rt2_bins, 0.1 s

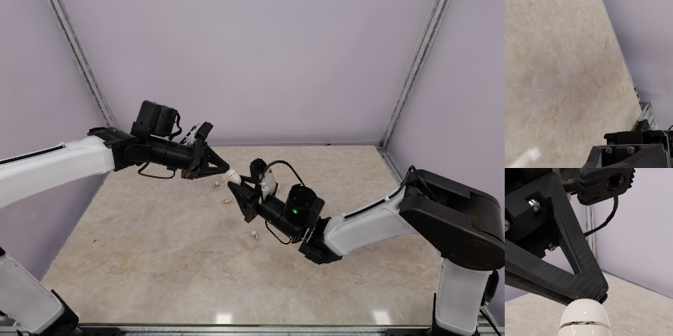R 289 36 232, 63 76 14, 77 -63 -5, 23. L 316 68 259, 19 -85 -49, -35 -52 78, 7. Camera -153 -16 674, 75 2 -67, 1 -100 -2

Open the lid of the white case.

0 128 127 128 128 128 128 255 126 132 130 128 128 128 238
